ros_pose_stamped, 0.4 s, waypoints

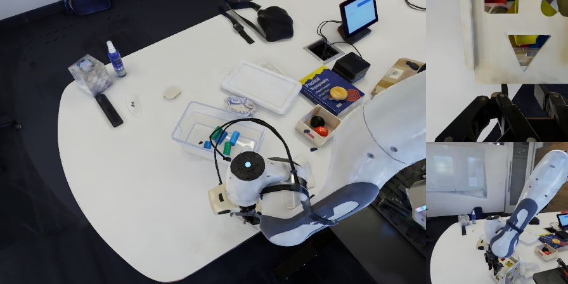R 296 490 129, -1 -2 -100, -90 -43 1, 42. Camera 122 690 968, 45 -28 -85, -55 -84 -1
pose: {position: {x: 0.2960, y: 0.4901, z: 0.1291}, orientation: {x: 0.845, y: -0.535, z: 0.001, w: 0.009}}
gripper: {position: 0.0418}

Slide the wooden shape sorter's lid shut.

pose: {position: {x: 0.3009, y: 0.4732, z: 0.1315}, orientation: {x: 0.845, y: -0.534, z: 0.000, w: 0.000}}
gripper: {position: 0.0414}
